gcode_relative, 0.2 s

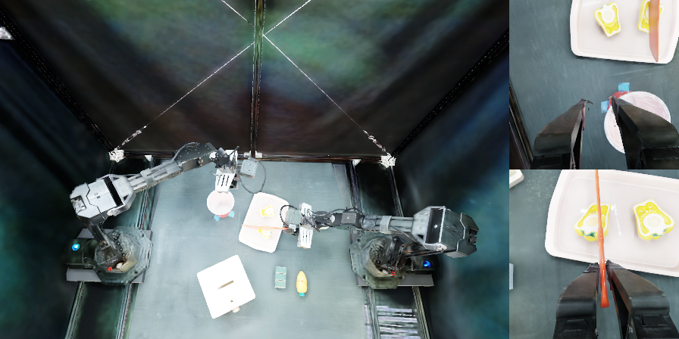R 96 -126 71, 7 65 -76, 99 -11 -1, 4. L 234 58 172, -7 -36 -93, -98 17 1, 25. Camera -163 7 1121, 43 -1 -90, 1 -100 2

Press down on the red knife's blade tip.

T1 G91 G1 X-11.1 Y4.0 Z0.1 A-0.3 B0.3 C0.2 S0.0
T2 G91 G1 X0.6 Y0.0 Z-0.9 A0.0 B0.0 C0.0 S25.8
